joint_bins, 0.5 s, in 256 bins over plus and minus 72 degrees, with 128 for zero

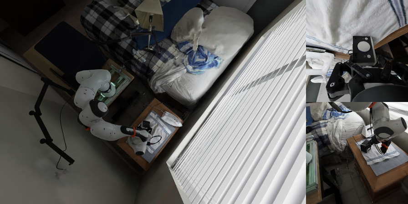R joints -47 59 34 -97 -3 115 -136, 512 -36 353, -38 58 -72, -85 -52 2, 87. Camera 616 -35 1624, -15 18 -97, 78 62 0

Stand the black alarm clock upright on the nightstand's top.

128 128 128 128 128 128 128 255
